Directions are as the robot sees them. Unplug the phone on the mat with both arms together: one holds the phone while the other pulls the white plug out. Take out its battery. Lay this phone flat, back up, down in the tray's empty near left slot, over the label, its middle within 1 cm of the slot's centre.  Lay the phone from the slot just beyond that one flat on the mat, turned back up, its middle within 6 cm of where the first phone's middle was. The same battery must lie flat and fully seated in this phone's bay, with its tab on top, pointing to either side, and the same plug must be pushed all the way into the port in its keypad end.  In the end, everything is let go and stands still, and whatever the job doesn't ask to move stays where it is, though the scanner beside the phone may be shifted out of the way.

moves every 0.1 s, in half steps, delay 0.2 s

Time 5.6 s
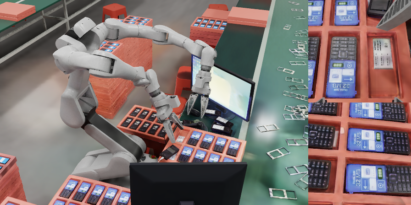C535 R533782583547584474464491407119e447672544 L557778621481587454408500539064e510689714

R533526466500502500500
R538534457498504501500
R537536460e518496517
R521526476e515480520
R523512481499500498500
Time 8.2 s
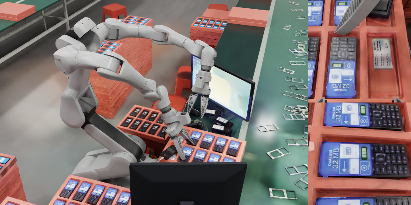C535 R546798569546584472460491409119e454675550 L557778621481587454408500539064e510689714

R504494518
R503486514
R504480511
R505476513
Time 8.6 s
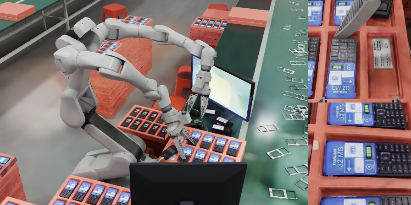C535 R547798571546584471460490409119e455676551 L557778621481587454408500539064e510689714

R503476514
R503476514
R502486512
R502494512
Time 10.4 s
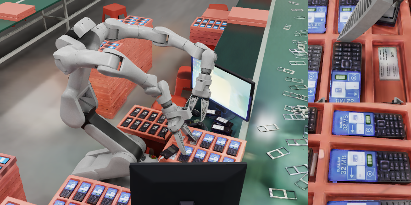C535 R547793572546584472460491409118e454673551 L557781614481587454408500538064e511690708

L500524432
L494528441
L489538451500504500500
L489546468
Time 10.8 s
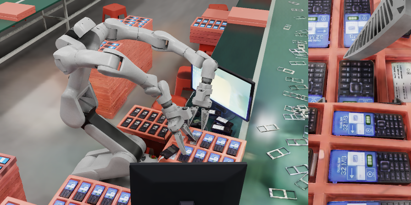C535 R548793572546584472460491409118e454673551 L557788603480587455408500540064e510691693

L485544474
L487528487500502500494
L494514496500500500494
L499506503502500499488
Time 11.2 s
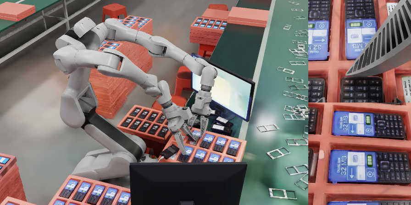C535 R548793572546584472460491409118e454673551 L555795596480587455409500541063e507693681

L499506504502500499488
L499504503502500499488
L501504504502500499488
L501504504500500500488
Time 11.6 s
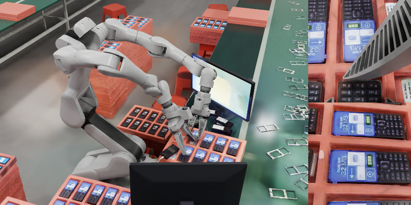C535 R548793572546584472460491409118e454673551 L554795595480587455409500541045e507694682

L501504504500500500488
L501502504500500500494
L501502504502500499494
R495484491 L501484504502500499494
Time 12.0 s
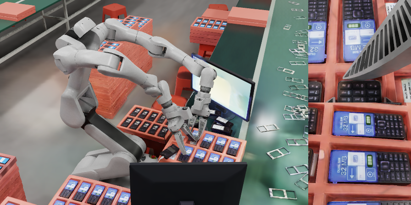C535 R548793573546584472460491409118e454673551 L554796595480587455409500541044e507694682

R492466482 L501464504502500499504
R492452471 L503448501
R492452465 L502442499
R495470472 L499460496e503470508
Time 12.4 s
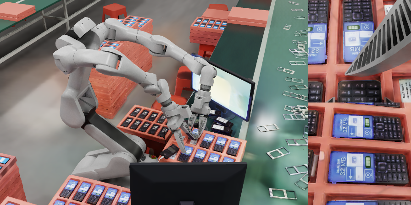C535 R547789572546584473461492408118e452670550 L554792596480587456409500541044e507692684

R496488482 L498480494e500480500
R495498487 L504488494
R496500489 L499490492
R496500489 L498492494
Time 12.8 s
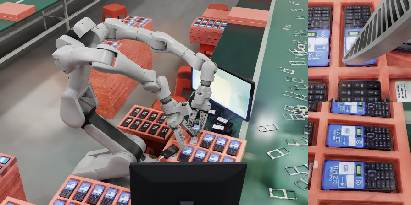C535 R546784570546584473461492408118e450667548 L555787597480588456409500541044e508688685

R496500489 L498492494
R497500491 L498494494
R498500494 L499496496
R499500496
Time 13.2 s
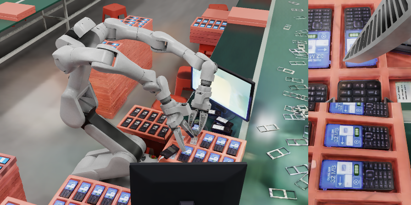C535 R546784569546584472461491408118e449667548 L555786597480587456409500541044e508688685

hold
hold
R492490509514498497500 L485488505487506492500
R484482520528494495500 L473478514475514483500
R481474524534492495494 L465478533472516480500e513510667
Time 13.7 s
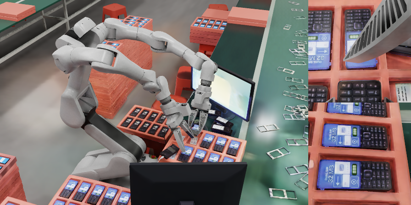C535 R545784569546585473461493408118e448667547 L554785595481587454409502542044e508688689

R481470524534492495494 L464482538474516479500
R481470524532492493493e421524449 L463482534474516479500
R481472524532492493500e422534453 L464484531474516479500
R480474528536492494495 L466482531474516479500
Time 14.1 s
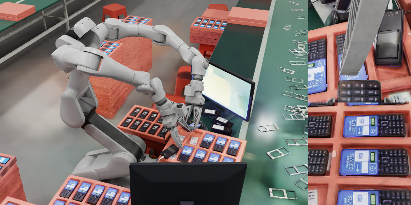C535 R541780573550587495466514407111e435666538 L548779598486579440416524550044e510690715

R481472525534492495500 L465484529475516481500
R479472520532492495494 L465482529475518481500
R481472519532492493500 L463484528472518480500
R481474519533494493495 L462482526472516480500
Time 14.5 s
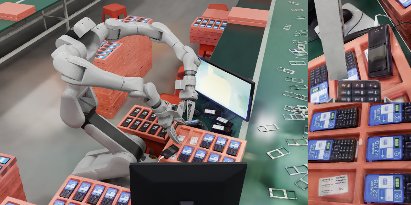C535 R537775579552583519472537412105e422672530 L541774602489567427428545552044e505693732

R480474522534494495500 L460484526474516479500
R477476520532492495494 L462484526474518479500
R477478519532492495500e468540492 L460484524475518481500
R475482519533492497494e473540495 L462484526475516481500
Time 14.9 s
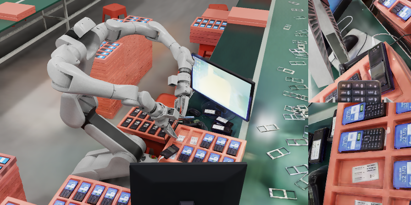C535 R533769584554574540479558422097e412678527 L534769606489553416443566549044e500696743

R476482521533492497500 L464484525474516479500e480530522
R474484522532492495495 L462486526474516479500e482532517
R476482523532492495500 L457496528475518483500
R476480523532492495495 L458490527475518483500
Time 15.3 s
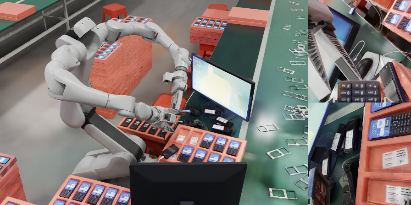C535 R529764589554560559485576437089e408684526 L527762609485537408460583540044e496700747

R476482521532492495500 L461484522473516482500
R474484522533492497494 L458486521473518482500
R474486524533490497500 L459488522475518481500
R473486526531490498494 L458486521475518481500
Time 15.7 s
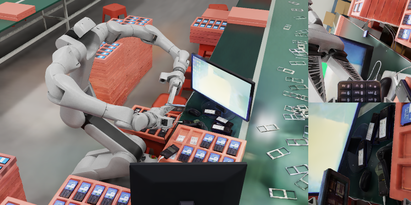C535 R525759594552542574492589456082e407689526 L520757613478521405477594526044e495705748

R473488526531490498500 L458488521475516483500
R473484526533490497495 L458488521475516483500
R473486526533490497500 L458488521473518484500
R476488534531490498495 L472496512485512493500
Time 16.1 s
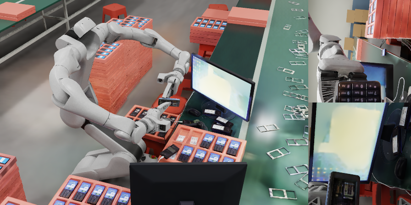C535 R520753598548521585497597477074e411694527 L513752617469507405495599509044e494710747

R479488543531490498500 L487506500
R495496546518494498500 L498508501e504486501
R507508544 L500508500e506480500
R513502538e506518504 L508498499
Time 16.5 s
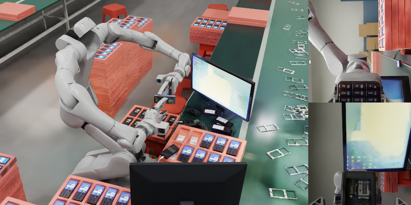C535 R517750605544501590500600499069e416699528 L508751619462500407500600500044e494713746

R510500530e503518503 L508496497
R505504520 L502504499
R504502518 L500506500
R508498516
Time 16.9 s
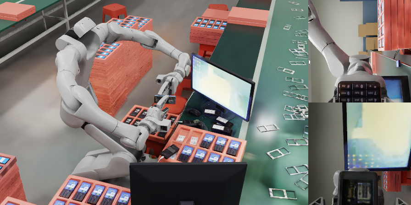C535 R519750611543500590501600499069e418702529 L509751619462500407501600500044e495711746

R505498515 Le504480501
R505498513 Le506478500
R505498513 L506490500
R506498513
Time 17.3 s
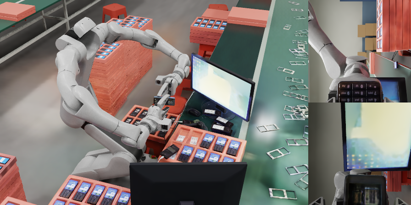C535 R520750614543500590500600500069e419702529 L508752619462500407500600500044e495710746

R506498513 L496504501
R503500509 L496504501
R502500506500500500494
R501498504500500500494
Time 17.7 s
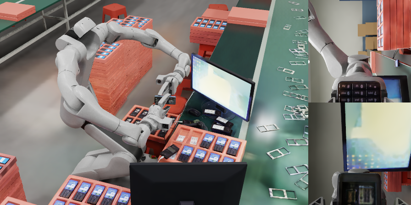C535 R521750615543500590500600500069e419702529 L509751619463500407501600500044e496709746

R501498502502500499488
R501496502502500499488
R503498501500500500488
R503498501500500500488
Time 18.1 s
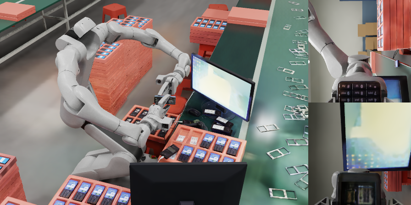C535 R521750616543500590500600500054e419703529 L509751619463500407501600500044e496709745

R500498500500500500488
R500498500500498500488
R500498500500498500494
R500498500500500500494
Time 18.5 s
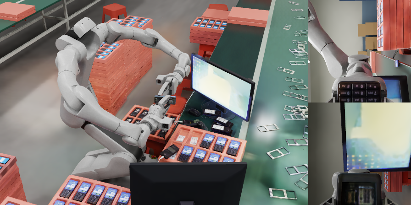C535 R521750616543500590500600500047e420703529 L509751619463500407501600500044e496709745

R498500501500500500494
R500500500500500500504
hold
hold
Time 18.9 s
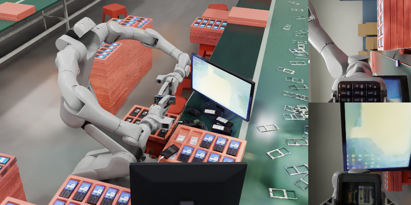C535 R521750616543500590500600500047e420703529 L509751619463500407501600500044e496709745

L497500499500500500521
L497500499500500500521
L500502500500498500514
hold
hold
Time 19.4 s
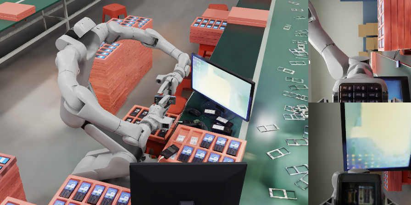C535 R521750616543500590500600500047e420703529 L509751619463500407500600500062e496709746

hold
hold
R508510491490502501500 L515502526502498506500
R515518482480504503500 L530504551506494511500
R516516480480504505500 L531508555506494511500
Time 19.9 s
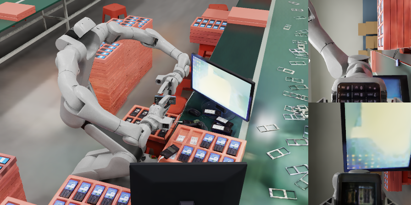C535 R521751616543501590500600499047e420702529 L509751620463500407500600500063e495708746

R525520487475506507500 L530506538508488518500
R536530494465508508500 L532514525514484527500
R545528495462508507500 L531516521515482531500
R547526495462508507500 L531514517515480531500
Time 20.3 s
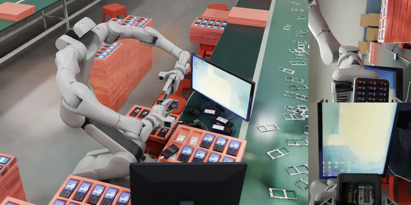C535 R526756613546519587495598481047e419697528 L515752628470500405488599504063e494707749

R545530495462506507500 L532514512515480531500
R544528498462506507500e523478505 L534512512514480529500
R544532498460508507500e528480507 L533510510514480529500
R542532500463508509500 L533510510514480529500
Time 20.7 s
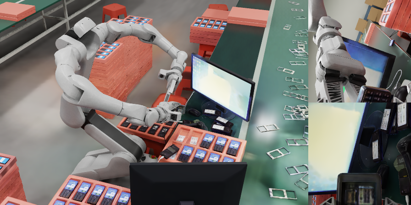C535 R535762612548544576489589456047e422690529 L521756630483504402464593510063e491704753

R542530500463506509500 L533510510514480529500
R547526501462506507500 L533510510514480529500
R545528502462506507500 L530510509514480529500
R545528502462506507500e564490533 L530510509514480529500
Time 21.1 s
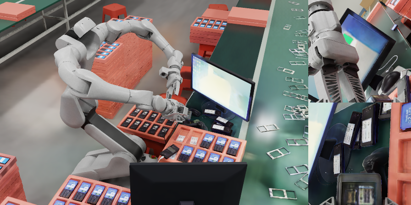C535 R543769611548565558480573435047e430685532 L526758632495512401442581512063e488700757

R545530502460506507500e569502540 L531512510515480531500
R538544500463508509500 L531512510515480531500
R536544500463508509500 L529512509513480532500
R542538500461506509500 L527512510512480530500
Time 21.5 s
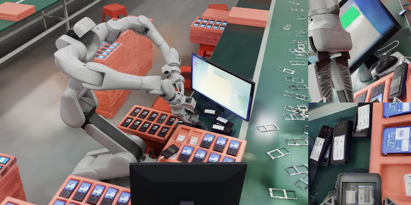C535 R553774610547581535473551418047e443682539 L532761633505522402424564510063e483695762

R544534504461506509500e580530578 L527516510514480529500
R542536505463506509500e574546587 L530508509514478529500
R534552499463508510500 L544480504514476523500
R539548502461506509500 L554470503515472525500e491436503
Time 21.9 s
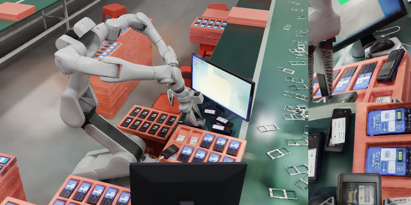C535 R562780609544589510467526409047e458683554 L534769636511533406410543505063e481691764

R533544510471504508500 L553474505515470526500e487442505
R522552507479502507500 L548476505515470526500e487452505
R511556501489502506500e516556552 L545476502514472523500
R504554501e505552528 L532494506514474523500
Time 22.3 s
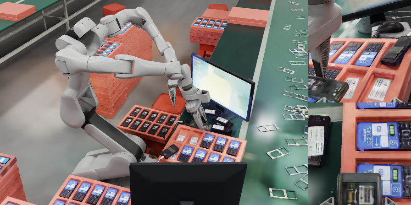C535 R570788609539591487461504408047e469690572 L539771638518546413403523492063e480682764

R497538499499500503518 L518510511515476525500
R496518499498500501518 L517512511515476525500
R497506499500500500513 L514514510515474525500
R497504499 L510518511516474522500e527446468
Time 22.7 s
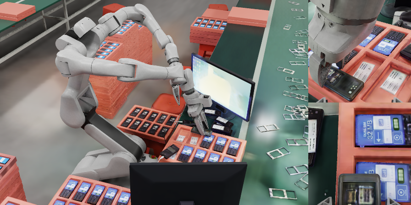C535 R571795609538591484461500408056e470697578 L545771639524558422403506475063e480676764

R499504496 L508520512516476522500e529442461
R499504496 L517508511517476519500
R487480498 L514516516517472519500
R475454500 L506522519518472521500
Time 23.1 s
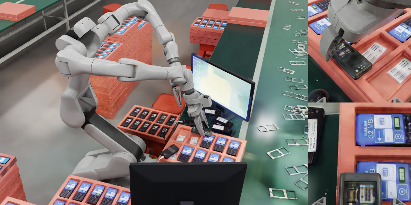C535 R571795609538591484461500408063e470697578 L547775641526570433410492456063e484667758

R465436502 L501522516517476518500
R457436498 L503520514515480514500
R456440496 L502520512513482513500
R475462496 L503522516513478514500
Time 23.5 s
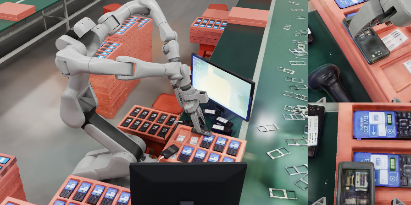C535 R565788610537591484461500408063e469691572 L548778644527580447422486439063e489661750

R494482496 L500524519517472518500
R499494498 L498526520519470519500
Re501482504 L498526518520472516500
Re501480504 L500526517520472516500
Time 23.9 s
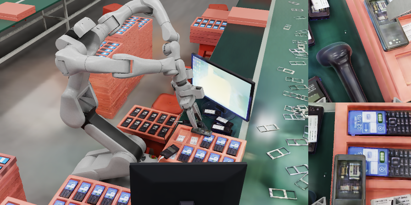C535 R561782609538591484461500408063e467686567 L547782647525588459436484425063e494657742

R502494499 L503524516518470517500
L503524516518470517500
L503524516518470517500
L503522514515472514500
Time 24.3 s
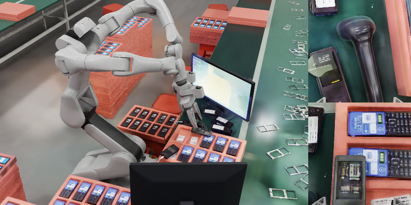C535 R561782609538591484461500408063e467684568 L546788651519595477456487411063e499654730

L505520513515476512500e519518462
L505516509511480509500e517520469
L501514508506490506500
L502510506506492504500
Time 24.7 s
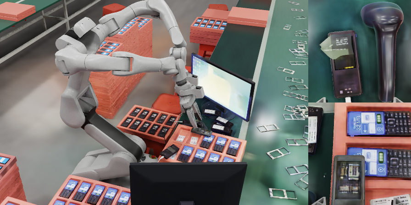C535 R561782609538591484461500408063e467684568 L546791653512599490474493404063e502655720

L502506506506490506500
L502508506506488506500
L502508506506488506500
Re501490504 L502510506506488506500
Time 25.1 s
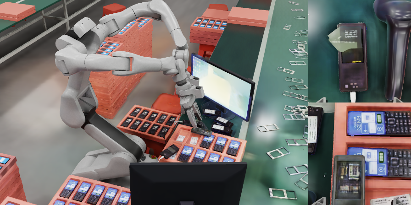C535 R561782609538591484461500408063e467684568 L545793655508600495482496402063e504657717

Re501490504 L499512509506490506500
R504496501 L494516513504494505500
L494512508
L501502504
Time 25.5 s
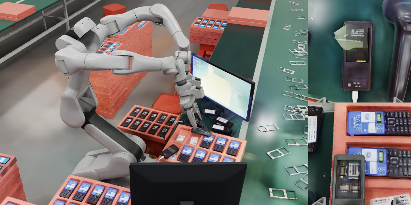C535 R561782609538591484461500408063e467683568 L546794655505600499488500401063e506663717

hold
hold
hold
hold
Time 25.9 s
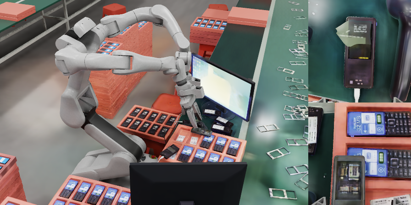C535 R561782609538591484461500408063e467682568 L545795656504600499489500401063e506664718

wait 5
R476504517497492492500 L508510499
R450506534497484484500 L515520499500502500500
R445504538498482482500 L515524495
R447502537498482482500 L515524495500504500500
R445502538497482480500 L515526495e505504471
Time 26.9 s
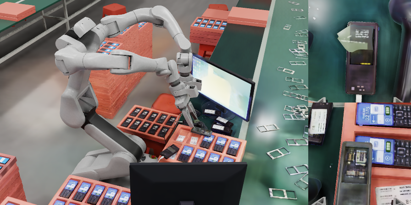C535 R554783613544588486468501405063e465680564 L548797656504600500488500401063e507666716

R444502540498482482500 L513524495e505504471
R444502540498482482500e498466505 L517520494
R444504540498482482500e505462520 L517522494500502500500
R451496548497480480500 L514526497
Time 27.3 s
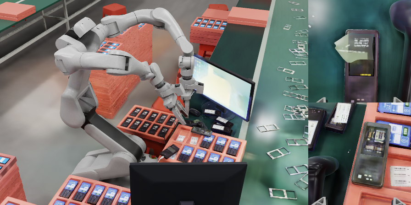C535 R543785621556582490480502402063e462678560 L551802655505600500487500401063e508668712

R450502553498482482500 L513524495500504500500
R446510552498484482500 L513524495
R443516556499484484500e535496577 L513524495
R458530563498490488494e540510598 L507516496
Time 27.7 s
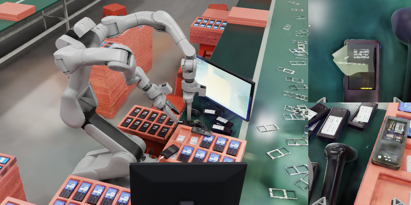C535 R533786629568573496493501400063e464674565 L555806655505600500485501401063e509671708

R485532573499494490494 L501506496
R491542573499498492490 L499502496
R504548566499504496488e522552590
R515550562500508500488e514550584
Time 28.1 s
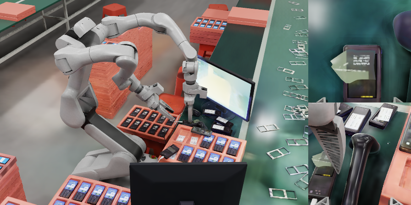C535 R528791639574567498498500400056e471678581 L556809655505600500485501401063e510673706

R522542564503510501491
R512530547503506501495
R508528535503506501488
R508526531501506502488e498518545
